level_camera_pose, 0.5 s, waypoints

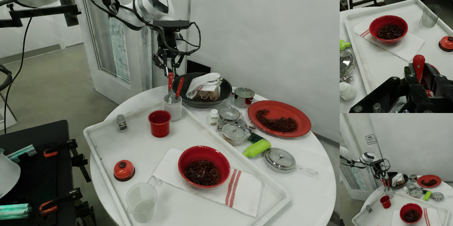R 2 352 698, 10 58 -81, -99 -1 -13, 16. Camera 587, 0 61 79, 100 0 0
R501588424510558419401499487016

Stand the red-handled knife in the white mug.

R501593425509559420401499488000
